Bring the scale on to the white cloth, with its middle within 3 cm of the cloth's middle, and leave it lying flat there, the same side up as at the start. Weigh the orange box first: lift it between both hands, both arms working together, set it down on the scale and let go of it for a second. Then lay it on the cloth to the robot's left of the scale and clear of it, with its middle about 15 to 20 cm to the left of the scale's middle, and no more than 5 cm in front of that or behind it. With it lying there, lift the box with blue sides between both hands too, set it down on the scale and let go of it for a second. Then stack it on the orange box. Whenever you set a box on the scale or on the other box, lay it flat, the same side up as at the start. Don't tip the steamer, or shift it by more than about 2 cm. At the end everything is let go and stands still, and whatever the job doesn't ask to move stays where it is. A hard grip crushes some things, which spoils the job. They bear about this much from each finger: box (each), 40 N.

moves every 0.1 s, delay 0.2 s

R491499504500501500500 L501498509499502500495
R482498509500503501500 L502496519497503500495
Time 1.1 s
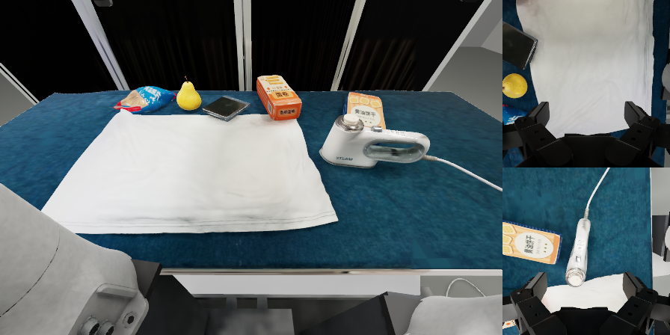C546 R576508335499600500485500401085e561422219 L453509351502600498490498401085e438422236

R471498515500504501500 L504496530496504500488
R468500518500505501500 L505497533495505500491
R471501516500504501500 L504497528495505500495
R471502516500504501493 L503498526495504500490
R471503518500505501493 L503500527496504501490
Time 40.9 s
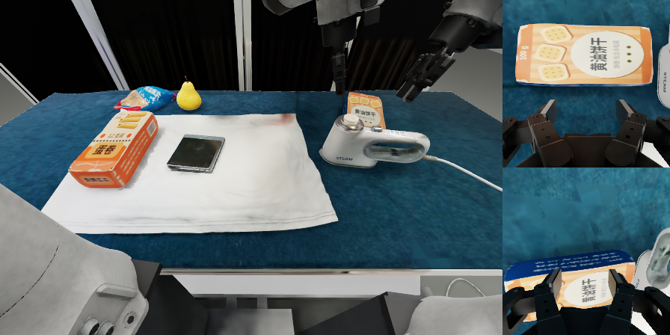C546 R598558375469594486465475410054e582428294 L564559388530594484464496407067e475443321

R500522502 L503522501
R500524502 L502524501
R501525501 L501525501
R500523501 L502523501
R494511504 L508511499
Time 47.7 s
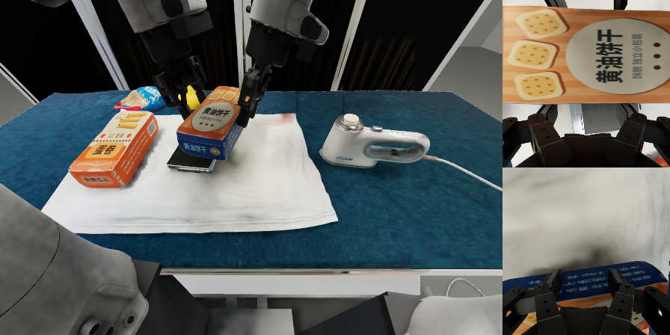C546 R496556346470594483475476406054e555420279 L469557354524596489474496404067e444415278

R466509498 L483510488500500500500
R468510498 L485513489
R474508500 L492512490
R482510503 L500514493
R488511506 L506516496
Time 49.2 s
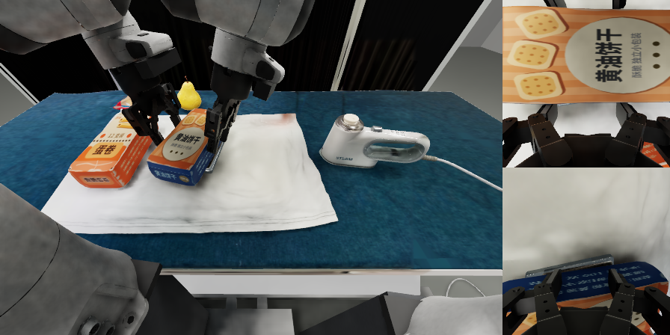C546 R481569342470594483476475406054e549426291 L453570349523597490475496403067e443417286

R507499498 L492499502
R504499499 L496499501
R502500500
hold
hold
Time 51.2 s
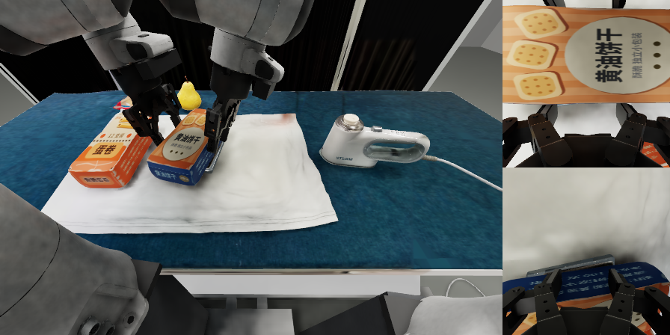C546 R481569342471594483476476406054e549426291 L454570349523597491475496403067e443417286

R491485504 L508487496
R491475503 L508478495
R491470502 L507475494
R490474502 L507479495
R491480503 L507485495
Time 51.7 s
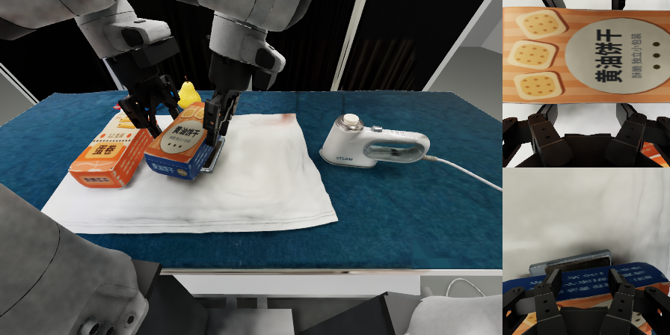C546 R481563342471594483476476406054e549424287 L454564350523597491475497403067e442415280

R491490503 L507495495
R491494503 L507499495
R491497503 L507501495
R491497503 L507501495
R491497503 L507501496
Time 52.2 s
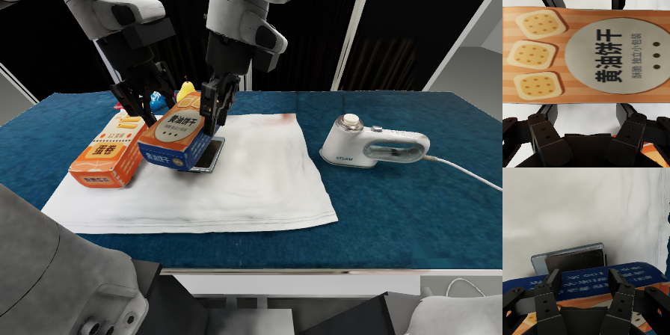C546 R481558342471594483476476406054e550422282 L454558349523597491475497403067e441415272

R491496503 L507501496
R491496504 L507501496
R491496504 L507501496
R491496504 L507501496
R491496503 L507501496
R491496503 L507501496
R491496504 L507501496
R491496504 L507501496
R481493504501499503500 L497497495498498499500
R471489505501498504500 L487493495498497499500
R459487505501496504500 L475491494499496499500
R456489505501496504500 L473491494499496499500
R461492504500497503500 L478494494499496499500
R461493505500497504500 L478495495499496498500
R459493506500496504500 L477496496499496498500
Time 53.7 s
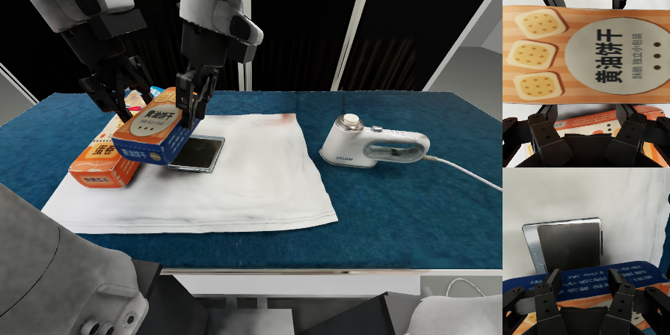C546 R468554343469593482483476404054e548424285 L441555348523597492482496402067e440415268

R458493505500497504500 L476497496499496498500
R458494504500497504500 L476497495499496499500
R457494505501496504500 L476498496499496499500
R456494504501496504500 L475498496499496498500
R457497504500497504500 L476501496498496498500
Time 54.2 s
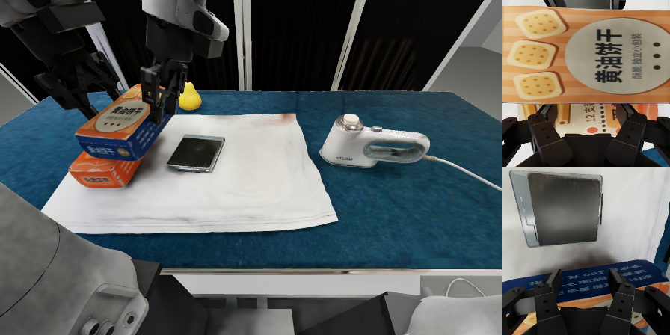C546 R453553345467592480491476403054e544428291 L425553348524597495491497400067e438415266

R460498504500497504500 L480503497498496498500
R470499504500498503500 L490504498499498498500
R478506502 L498511498499499498500
R484511502500500502500 L504517498
R483511503 L504517499
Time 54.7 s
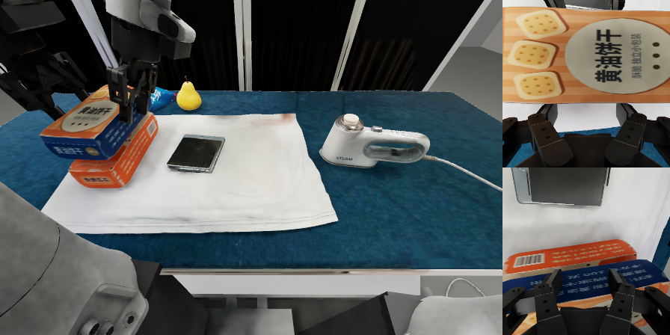C546 R438553346466591478498476403054e538434298 L411553347524597496498497400067e436415270

R485506503 L506511499
R489501503 L510506499
R494501502 L507506499500500498500
R497501502501500501500 L503505499500500499500
R497499501 L503503499
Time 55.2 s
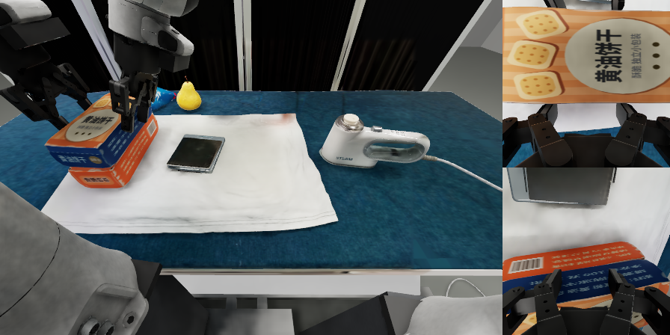C546 R437559346466591477499475403054e536437301 L409559347524597496499496400067e434415275

R500499501 L500501500
R503498501 L497500500
R506498501 L495500500
R508498500 L493500501
R507499499 L492500501
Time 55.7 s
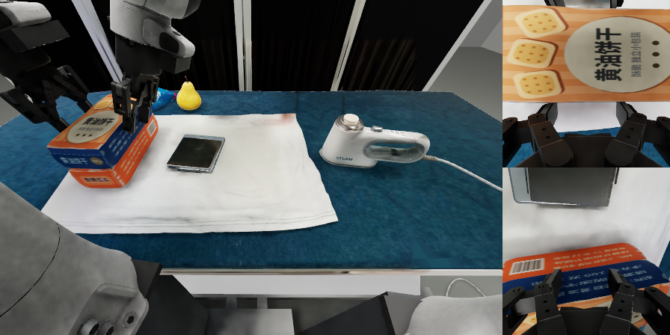C546 R437559346466591478499476403054e536437301 L408559347525597496499496400067e434415276

R503499499 L495501500
L498501500
hold
hold
hold
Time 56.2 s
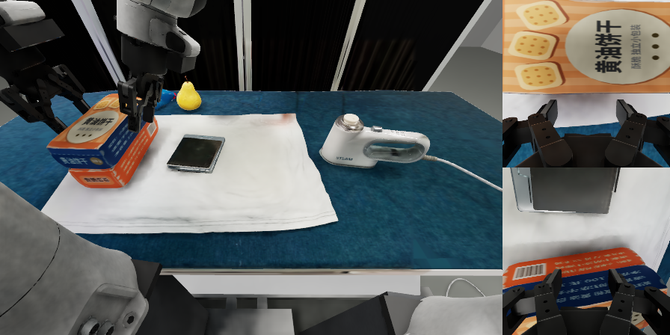C546 R440559346466591478499476403054e537436300 L406559347525597496499496400067e434415277

hold
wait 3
R502493500 L498493500
R503486500 L497486500
R507473500 L494472499
R509466499 L492464498
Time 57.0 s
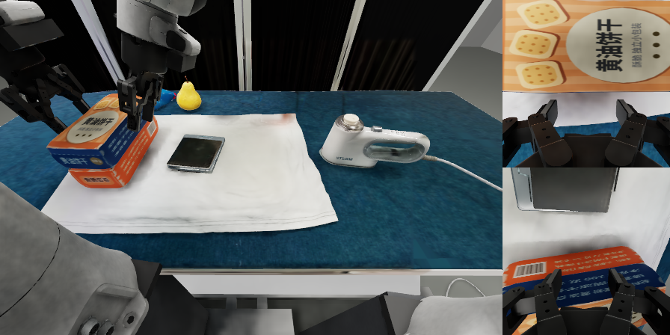C546 R440557346465591478499476403054e538435299 L406558347525597496498497400067e434415276

R510463499 L490461498
R509465498 L491464498
R506475499 L494474498
R505483499 L496482497
R502494499 L498492497
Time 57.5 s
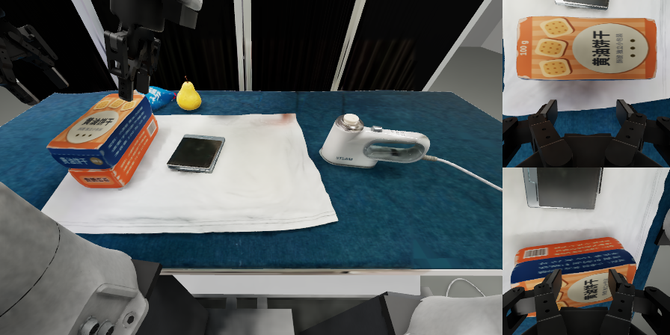C546 R444540346465591478499476403054e543428291 L402541348525597497498497400067e437415264

L499497498
hold
hold
hold
hold
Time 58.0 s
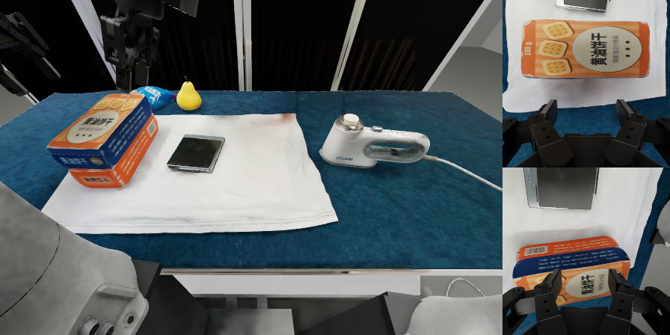C546 R445537346465591478499476403054e544426288 L401538347525597496498497400067e437415261

hold
hold
hold
hold
hold
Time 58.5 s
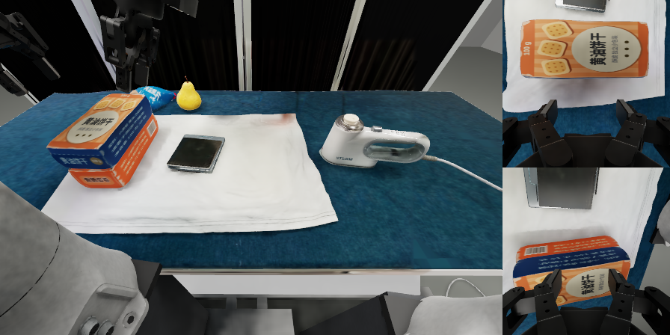C546 R445537346465591478499476403054e544426288 L401538347525597496498496400067e437415261

hold
hold
hold
hold
hold
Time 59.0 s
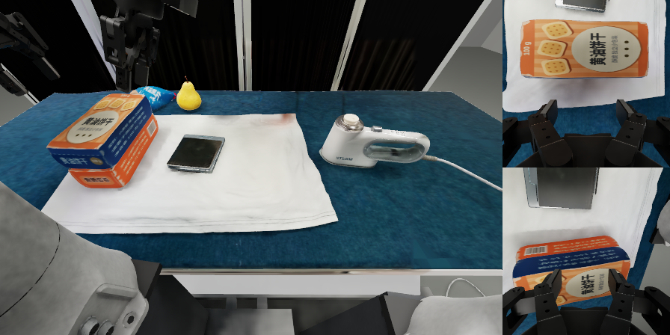C546 R445537346465591478499476403054e544426289 L401538347525597496498496400067e437415261

hold
hold
hold
hold
hold
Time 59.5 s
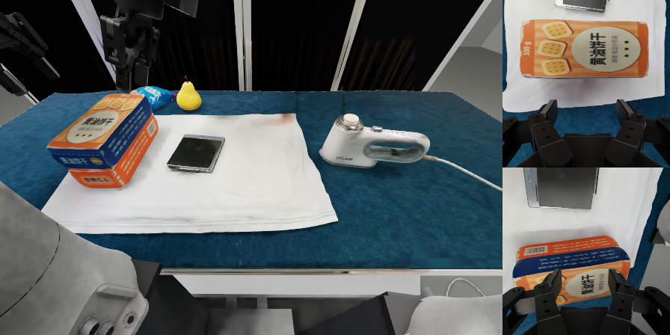C546 R445537346465591478499476403054e544426289 L401538347525597496498496400067e437415261

done
